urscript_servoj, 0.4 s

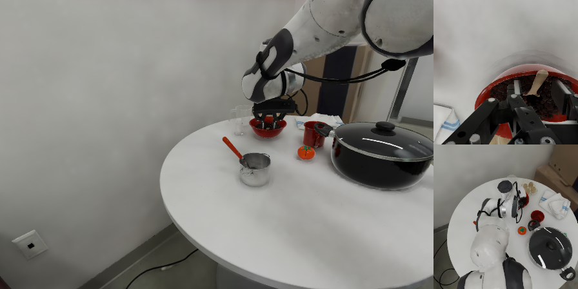R joints 15 65 -29 -68 20 144 24, 824 -97 70, 27 -21 -94, 56 83 -2, 36. Camera 161 398 412, 83 -32 -46, -39 -92 -6
servoj([0.2576, 1.1286, -0.5113, -1.1869, 0.3473, 2.5173, 0.4163])
rq_move(146)

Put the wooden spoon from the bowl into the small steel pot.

servoj([0.1971, 1.2257, -0.4813, -1.0452, 0.3589, 2.4994, 0.4114])
rq_move(145)
